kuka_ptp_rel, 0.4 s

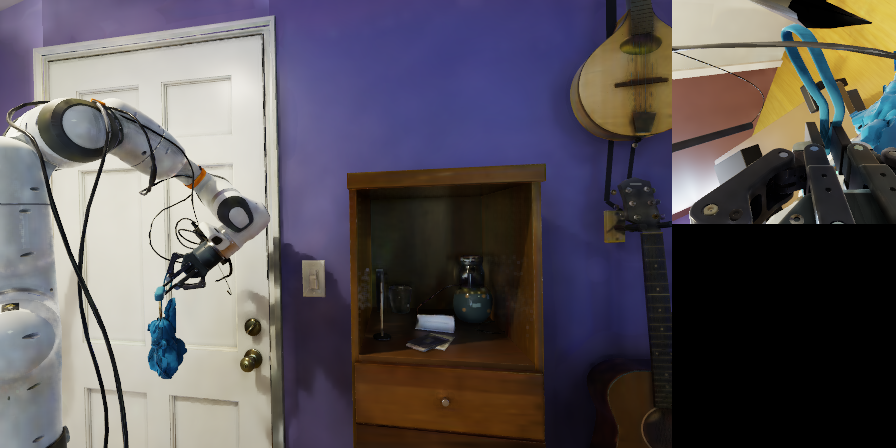R joints -16 -3 19 -121 32 76 126, 342 167 -274, -62 48 -62, 49 -37 -79, 13. Camera -155 -722 -97, 84 55 -1, 55 -84 -2

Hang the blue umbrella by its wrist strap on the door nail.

PTP_REL {A1 1.68, A2 -1.65, A3 1.53, A4 -5.14, A5 9.66, A6 8.79, A7 3.41}
GRIP(0.0)
